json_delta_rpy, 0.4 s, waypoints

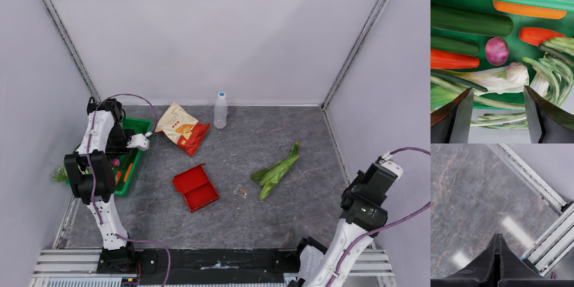R 146 -427 264, 55 -54 -64, -70 -72 0, 0. L 382 391 126, -1 0 -100, -100 0 1, 51. Camera -160 16 981, 56 -2 -83, 0 -100 2

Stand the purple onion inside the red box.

{"right": {"position": {"x": 0.0, "y": -0.1, "z": 0.2}, "rotation": {"roll": 0.2, "pitch": 0.1, "yaw": 0.3}}, "left": {"position": {"x": 8.2, "y": 23.7, "z": -56.1}, "rotation": {"roll": 0.1, "pitch": -1.1, "yaw": 10.0}, "grip": 0.54}}
